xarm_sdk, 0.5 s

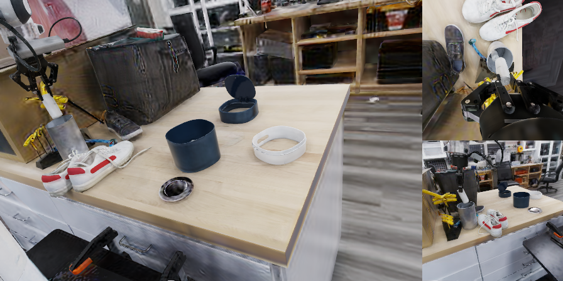R 445 513 243, 1 17 -99, -97 24 3, 26. Camera -24 -415 431, 72 52 -47, 48 -85 -21
arm.set_servo_cartesian([445.5, 512.9, 242.7, 178.3, 9.8, -103.9])
arm.set_gripper_position(255)

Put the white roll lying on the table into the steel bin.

arm.set_servo_cartesian([440.2, 502.4, 185.9, 176.6, 5.4, -107.1])
arm.set_gripper_position(4)
